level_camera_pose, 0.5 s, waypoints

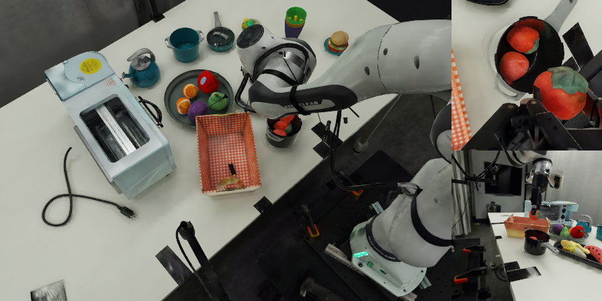R 175 882 568, 37 93 1, 93 -37 5, 46. Camera 1059, -1 89 45, 100 1 0
R544721392537593501593463505046

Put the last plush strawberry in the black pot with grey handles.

R543721394535593503593464505006
